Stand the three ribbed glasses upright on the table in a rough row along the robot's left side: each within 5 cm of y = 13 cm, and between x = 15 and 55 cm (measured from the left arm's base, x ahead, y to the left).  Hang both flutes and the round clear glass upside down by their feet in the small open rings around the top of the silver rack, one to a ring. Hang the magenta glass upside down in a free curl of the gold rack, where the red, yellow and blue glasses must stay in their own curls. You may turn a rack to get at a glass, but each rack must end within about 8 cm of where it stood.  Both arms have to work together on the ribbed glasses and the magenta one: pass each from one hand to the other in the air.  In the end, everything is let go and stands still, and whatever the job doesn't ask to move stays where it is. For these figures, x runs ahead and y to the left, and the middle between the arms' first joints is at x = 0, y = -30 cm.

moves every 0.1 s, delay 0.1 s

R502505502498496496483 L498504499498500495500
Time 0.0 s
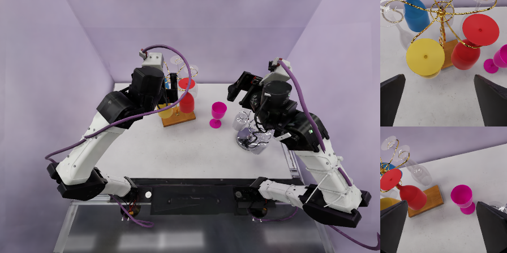C559 R550602351489519598594533504091 L474615361507542591600495495091

R503510503496493493483 L496508497495501489500
R507520506492485485487 L491516493491501478500
R510529508490478479500 L486517490488500469500
R510538509487469475500 L485517486486498459500
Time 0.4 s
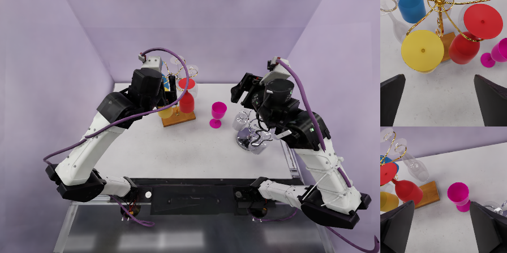C559 R552605353485524596596527509074 L472622360510549587599487495091

R506544508485461473500 L490514485485498453500
R502549507484454475500 L496516486484498450500
R500549505484450477500 L499516487483498449500
R500545502486446482500 L502516487483498449500
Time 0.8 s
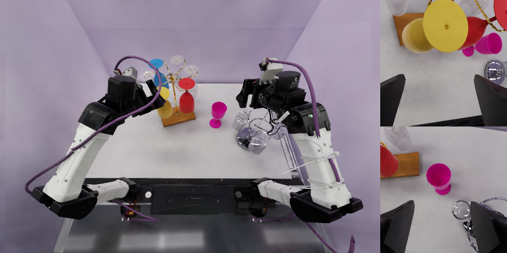C559 R559619359469546583595507531074 L464632355523557578587452510091

R501540499488445486500 L503513487483497449500
R501534497490447491500 L502511487483496449500
R501532495491450494500 L501509487484496450500
R498523493494459498500 L499508487484496451500
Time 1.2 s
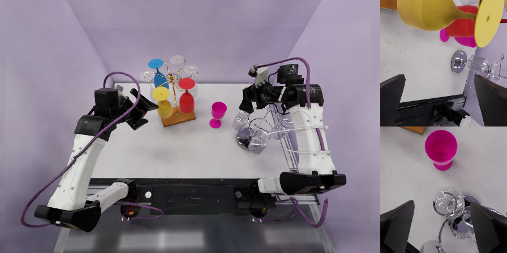C559 R563634363446565554573504568074 L460643350541559569555423532091

R497516491496467500500 L498508487483496452500
R495505488499478502500 L497507487483495453500
R495496489501486503500 L496508487482495453500
R495492492502492503500 L495507486483496456500
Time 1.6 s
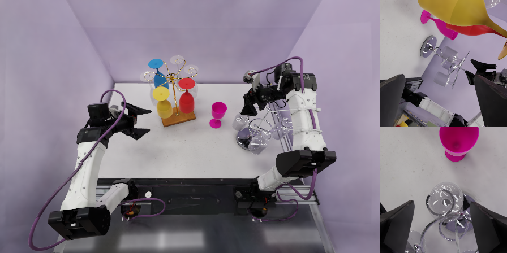C559 R564642363436570532551508585074 L457652346558552563514418555091

R496491495502495503500 L495505487484496459500
R496491497502497503500 L497499490488498466500
R497491497501498504500 L499496491492500473500
R497493498501498503500 L501490494497501482500
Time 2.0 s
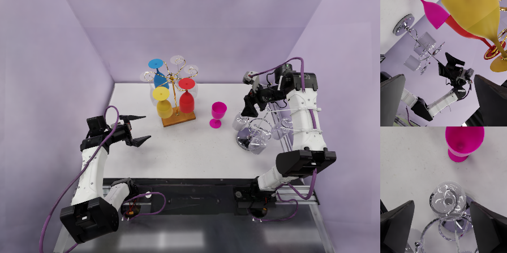C559 R563641362434569529547507588074 L455658342570540559478433571091

R498496498 L501488496501502489500
L502489498502502493500
L501490498503502495500
L501492498503502496500
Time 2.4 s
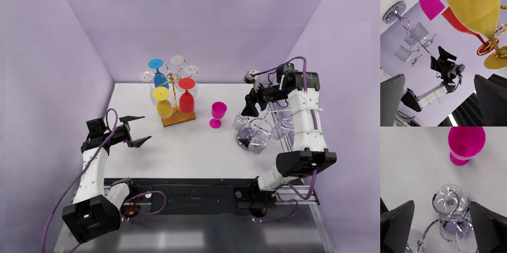C559 R562639361432568529546507589074 L455657342573536559473436572091

L501493498502502497500
L501495498502501498500
L501496499
L500498499
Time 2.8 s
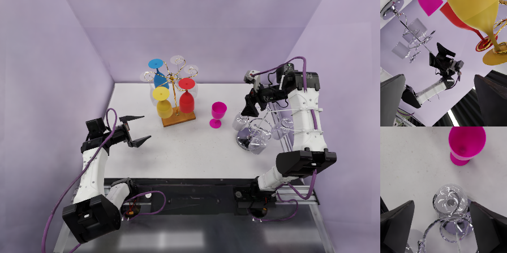C559 R562639361432567529546508589074 L456656341574533559472436571091

hold
hold
hold
hold
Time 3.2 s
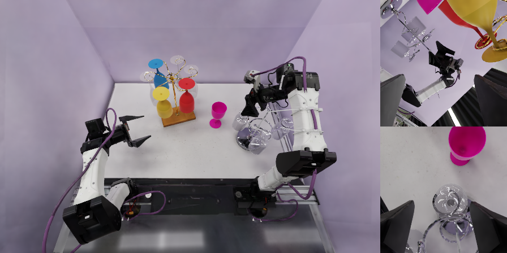C559 R562639361432568529546508589074 L456655341574532559472435571091

R501506502499502496500
R502510502498504492500
R505518504496508486500
R507525506494511481500
R508525506495510482500
R509523506497510485500
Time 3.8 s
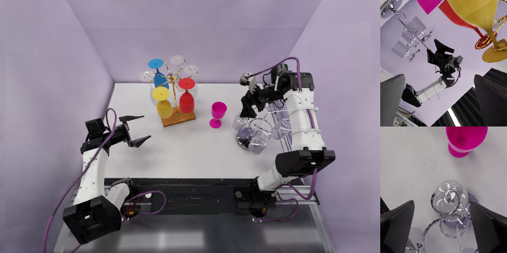C559 R562644362440575528549507587074 L456655341574532559472435571091

R510521506499508490500
R508519506501506493500
R505509505503504496500
R503500504504503497500
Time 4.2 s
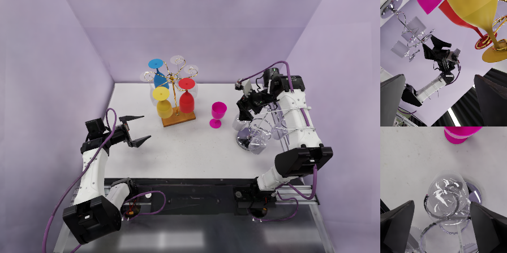C559 R564653362449582526554507584074 L456655341574532559472435571091

R502494503505503497500
R502493502505503497500
R502493501505503498500
R501493500504502498500
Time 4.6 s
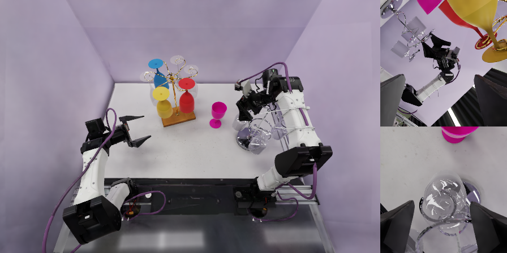C559 R564653363450582528555505583074 L456655341574532559472435571091

R501494499503502498500
R500496499
hold
hold
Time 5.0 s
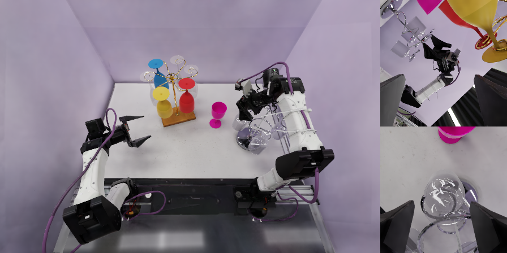C559 R564651363451582531556502583074 L456655341574532559472435571091

hold
hold
hold
R500501500500499500471
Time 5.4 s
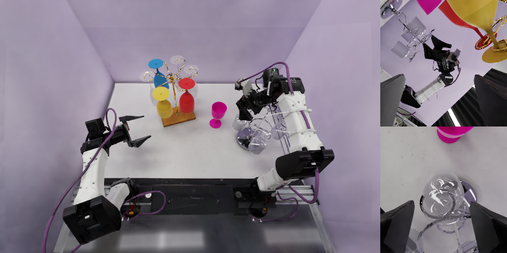C559 R564651363452582531556502582074 L456655341574532559472435571091

R500501500500499500471
R500501500500499500479
R501501501500499500490
R501501501500499500490
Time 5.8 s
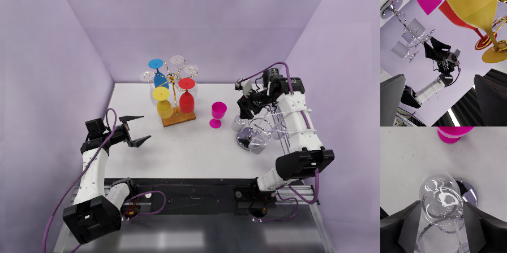C559 R564651363452582531557502582056 L456655341574532559472435571091

R501501501500499500490
hold
hold
R497495500
R494489499
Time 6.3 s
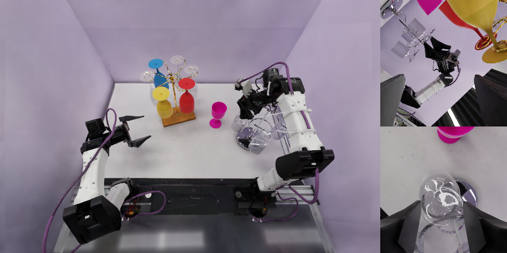C559 R564651363452582531556502583056 L456655341574532559472435571091

R495490499
R496490499
R497493499
R497495500
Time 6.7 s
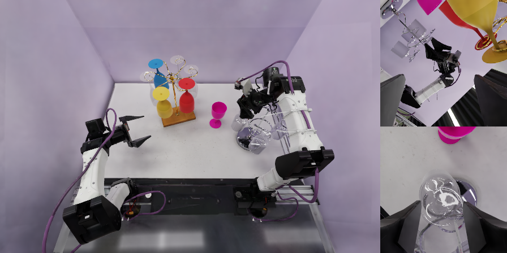C559 R564650363451582530555502583056 L456655341574532559472435571091

R497494501
R497494501
R498495501
R499498500
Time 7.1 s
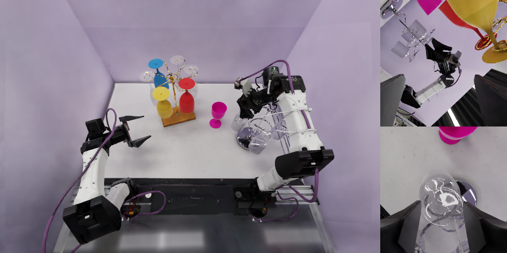C559 R563649363451582531555501584056 L456655341574532559472435571091

hold
hold
hold
hold
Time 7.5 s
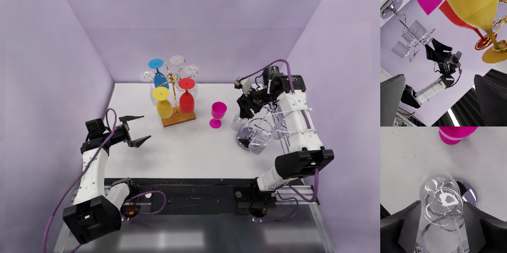C559 R563649363451582530556502583056 L456655341574532559472435571091

hold
hold
R496499502 L499499495503500503500
R492499504501499500490 L498499489505500506500
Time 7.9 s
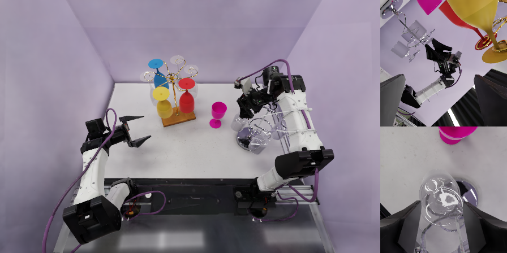C559 R563649363451582530556502583056 L456655341574532559472435571091

R488499505 L498499490505500506500
R487499506 L499498492504500504500
R486499507 L500499496502501502500
R486498508
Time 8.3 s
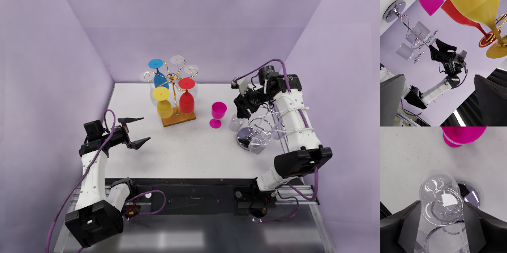C559 R559649363452583529555503584056 L455655338573533560475432569091

R481497508502502501490
R478497508501503502490 L499498500
R473496508500509505490 L499498501
R469496508498515507490 L499498501
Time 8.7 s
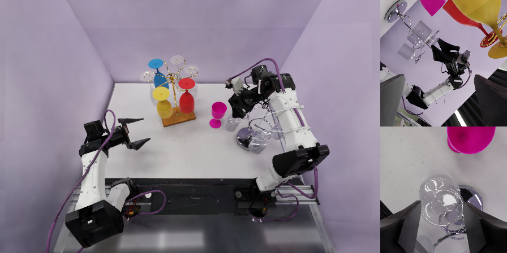C559 R554649363451583528555504583056 L455656338573534560476431569091

R458496504494524512490 L500497501
R449496501490531516490 L500497500
R441498499486538520490 L500497500
R438500497482542522490 L500497500
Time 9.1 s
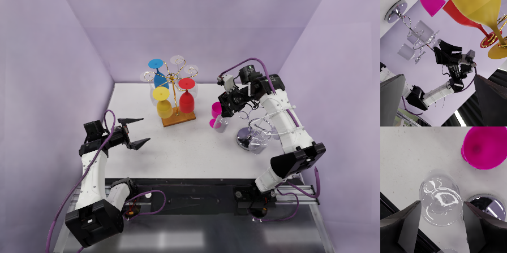C559 R541648362449580531568515572056 L455656338573534560475432569091

R437503496480545524490 L500497500
R437502497479546525490 L500497500
R437503498479546526490 L500497500
R436500499479546527490 L500497500
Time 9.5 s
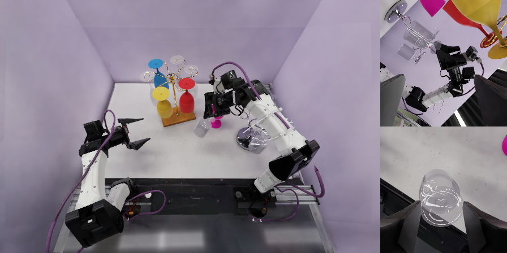C559 R520650356447578534584543532056 L455656338573534560475432569091

R436498500479546528490 L500497500
R435497500479546529490 L501497500
R435496500478545530490 L501497500
R435497500478545530490 L501497500
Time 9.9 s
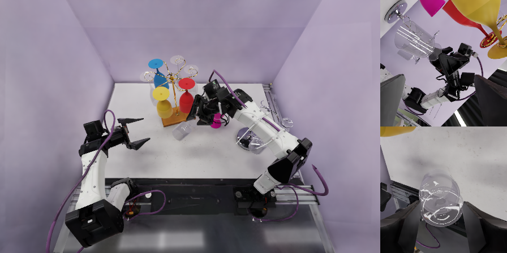C559 R502652350445575538577563487056 L455656338573534560475431569091

R440496501480541528490 L501498500
R445497502481538527490
R457496506486531523490
R468495509490526519490
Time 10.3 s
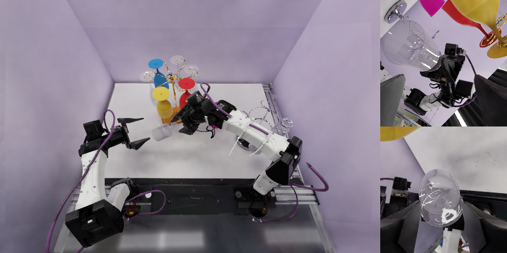C559 R488654344444573540557569455056 L455656338573534560476431568091

R481493513495519514490
R489493514499513510490
R494495513502508507490
R496497511503505505490
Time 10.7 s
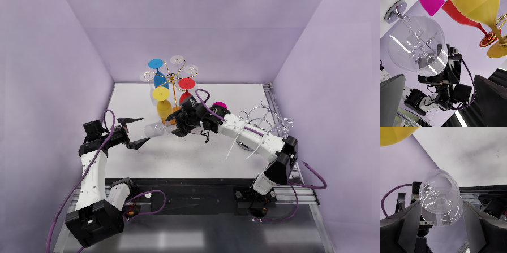C559 R482654344443571542541569440056 L455655338573534560476431568091

R497497510503504504490
R497497509504503503490
R497496508504502503490
R497496507504501503490
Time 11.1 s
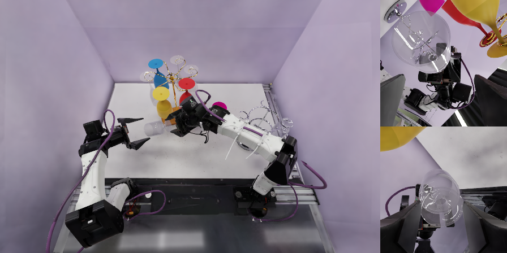C559 R482654345444570544539570439056 L455655338573533560476431568091

R498495504502501502490
R499495503
R500496501
R501496500
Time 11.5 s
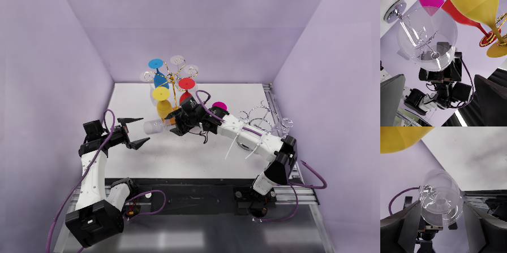C559 R481654346443568546537571440056 L455655338573533560476431568091

R501497500
R501497500
R500497500
R500497500
R500497500
R500497500
R500497500
R500497499
R500498499
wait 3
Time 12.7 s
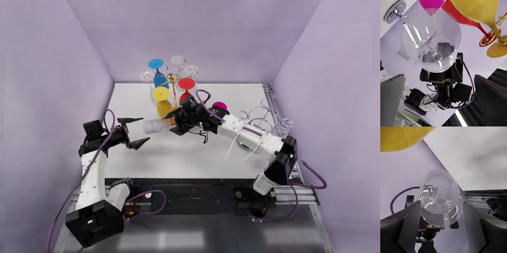C559 R481653347443567547536572441056 L455655338573533560476431568091

hold
L504509505500501499500
L508517510500502497500
L516522516500502497500
L521524521
L521517524
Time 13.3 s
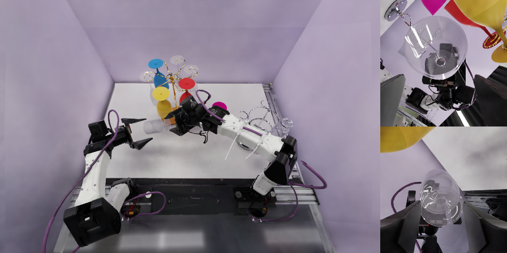C559 R481653346443568546537572440056 L459659340576531557476432569091

L518512527502496501500
L509507523502494502500
L502506517501493502500
L496505512501493502500
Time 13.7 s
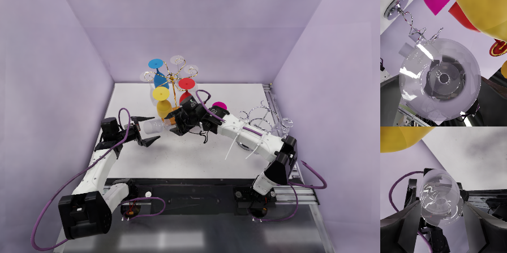C559 R481653346443568546537571440056 L465662345578530556477431569091

L496506508500495502500
L497508505499496502500
L498508504499497501500
L498508503499497501500
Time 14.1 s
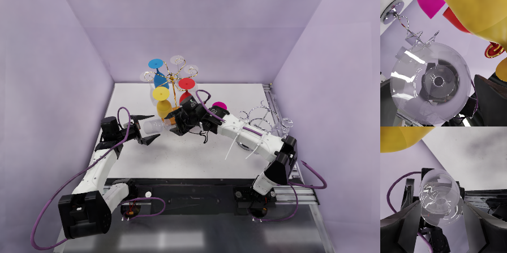C559 R481653346443568546537571440056 L465662346576530558475431568091

L499506502
L500503501
L500500501
hold
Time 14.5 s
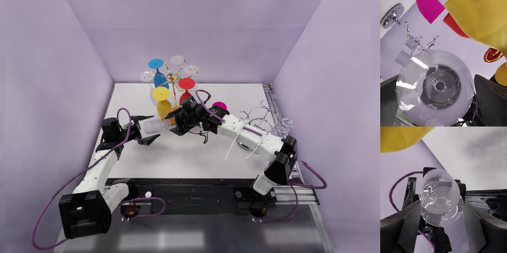C559 R481653346443568546537571440056 L464663347574531560474431568091

hold
hold
hold
L501499499500501500467
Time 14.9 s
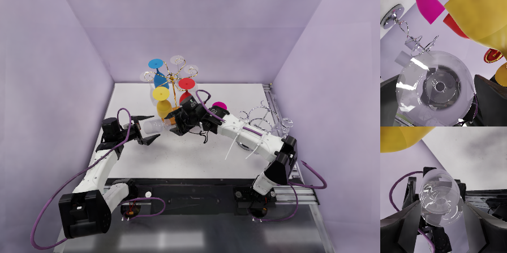C559 R481653346443568546537571440056 L464664347574531560474431568091

L500499499500501500467
L500499499500501500477
L501499499500500500491
L500499499500500500491
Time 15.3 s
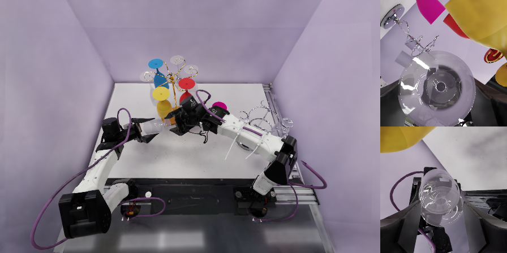C559 R481653346443568547536572440056 L464664347574531559474431568068

L500499500500500500491
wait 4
R500500500501499500519
R500500500501499500519
R500500500501499500516
R501502499 L500498500
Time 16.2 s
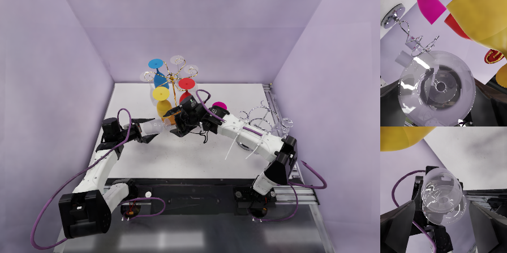C559 R480652347442567547536572441074 L464664347574532559474432569068

R502503499 L500497501
R502503499 L500497501
R502503499 L500497501
R508496495 L500497501
R514489490499501499500 L500497501
R526481484500500497500 L500497501
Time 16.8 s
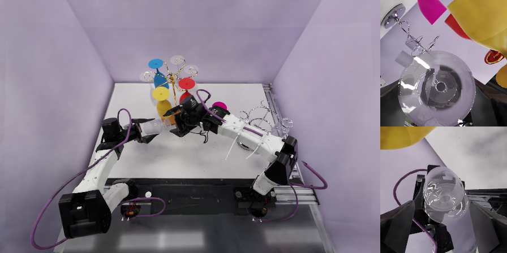C559 R481651346441566547535573441074 L464664347574532559474432569068

R536477479500499495500 L500497501
R553484482504494488500 L494500504504500504490
R565493486507490482500 L489503508508499509490
R580500492511486475500 L477508515513499518490
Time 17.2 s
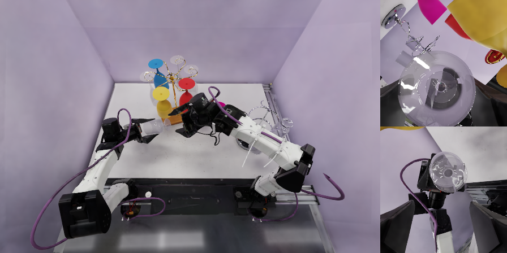C559 R493640341441564549539576448074 L464665347574532559476430568068

R588506492513483471500 L466511522517499526490
R590509488513479467500 L455515528521499535490
R591508485513478466500 L450519528522501542490
R591508484511477465500 L448524528521503547490
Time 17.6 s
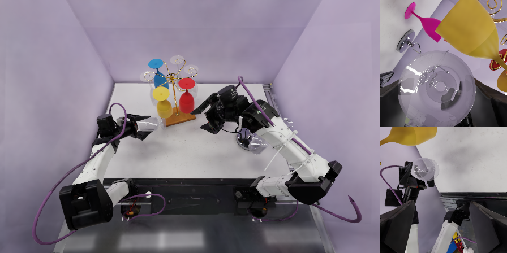C559 R519635342450567554561572466074 L453668355563539567496415553068

R592509483510477464500 L446525528519504549490
R592511481508477463500 L444526530517505551490
R591512480507478462500 L442526530515505552490
R590514479504478462500 L440525532514505553490
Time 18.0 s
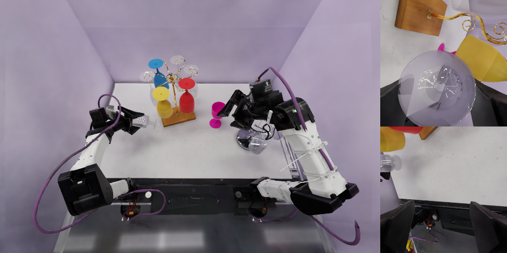C559 R547632341463572559583554487074 L437676365544551574538415536068

R589515479503479463500 L438523533512504553490
R580517480500481466500 L435521536511503554490
R570519481498482469500 L431517539512502555490
R551518484496484476500 L428513542512502556490
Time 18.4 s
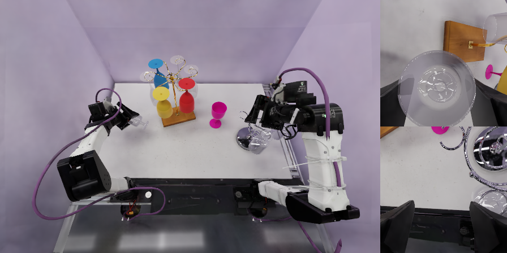C559 R573632337481576563597525499074 L421685374522561576575439527068

R538519488495486482500 L428510543512501557490
R521519492493489489500 L433505542511500553490
R509518495492492494500 L438501539510499548490
R501515497492494498500 L452503532509498537490
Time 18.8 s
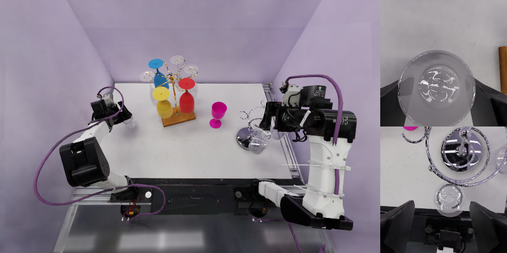C559 R582633335488576563599510507074 L404692382498562578594473523068

R499515497492497500500 L465505526509498527490
R499515497492498501500 L477506519508499518490
R499515498492499501500 L485508512507499512490
R499513498492499501500 L491511505505499508490
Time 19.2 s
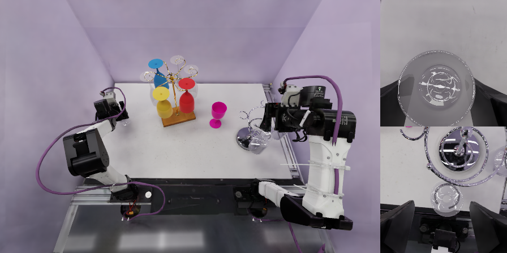C559 R583634334487577562599508510074 L395695389485556581597494522068

R499509500494500501500 L494513501503498505490
R500506500496500501500 L495509501502498504490
R500502500 L495504501502498503490
L496501501502499503490
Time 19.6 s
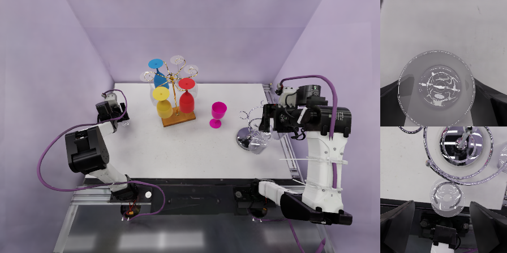C559 R582637334486581557599510511074 L394698389484554583598497521068

L496502500501499503490
L496503499501499503490
L496503499501498503490
L497503499
